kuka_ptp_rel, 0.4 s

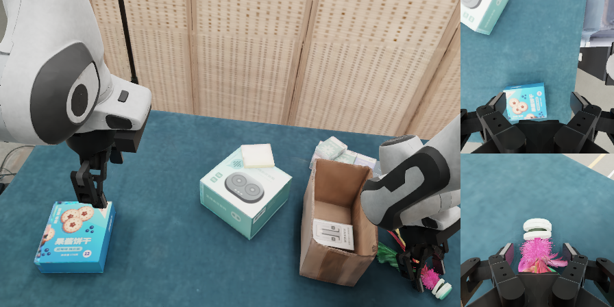R joints -3 24 -6 -133 -31 125 112, 378 -395 21, -47 -39 -79, -63 78 0, 66. L joints 0 -42 0 -153 1 113 44, 334 254 316, 3 1 -100, -100 -1 -3, 85. Camera -39 31 803, 69 5 -73, 10 -99 3

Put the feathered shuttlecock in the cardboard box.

R: PTP_REL {A1 -0.05, A2 -0.12, A3 0.01, A4 -0.15, A5 0.00, A6 0.19, A7 0.05}
R: GRIP(22.8)
